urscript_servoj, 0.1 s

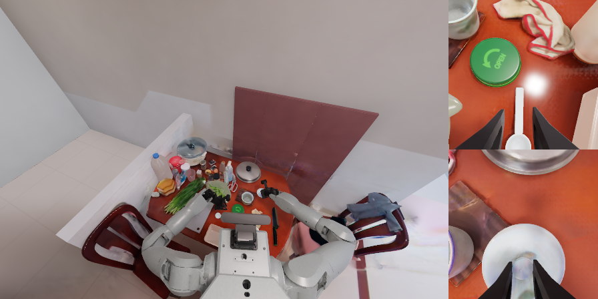R joints -51 -56 76 97 -85 -35 -23, 639 -215 112, 53 23 -81, 38 -92 -1, 20. L joints 23 44 -41 -105 6 38 67, 475 87 141, -7 -62 -78, -99 -5 14, 28. Camera -97 57 1383, 69 4 -72, 6 -100 -1
servoj([-0.8921, -0.9688, 1.3332, 1.6895, -1.4919, -0.6184, -0.3972]) # right
rq_move(198) # right
servoj([0.3972, 0.7741, -0.7160, -1.8333, 0.0976, 0.6671, 1.1701]) # left
rq_move(176) # left

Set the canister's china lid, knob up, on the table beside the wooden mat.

servoj([-0.8821, -0.9726, 1.3553, 1.6109, -1.4331, -0.5825, -0.3027]) # right
rq_move(255) # right
servoj([0.4067, 0.6929, -0.7044, -1.8034, 0.0881, 0.7461, 1.0940]) # left
rq_move(172) # left
